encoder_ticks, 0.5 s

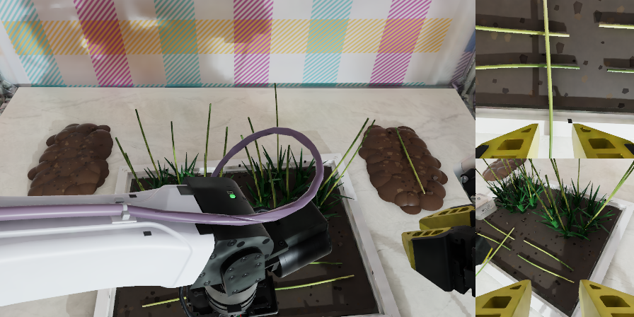R joints 3 33 42 -49 -32 -13, 194 -206 218, 63 56 -54, 58 -80 -15, 31. L joints -65 104 76 -59 -12 -72, 177 8 74, 20 3 -98, 13 -99 0, 23. Camera -30 -1 585, 68 -1 -73, -1 -100 0
2084,2421,2525,1495,1682,1900,31,1312,3226,2917,1378,1915,1233,23

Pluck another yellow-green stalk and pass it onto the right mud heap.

2093,2424,2530,1497,1687,1907,32,1323,3238,2878,1424,1916,1242,21
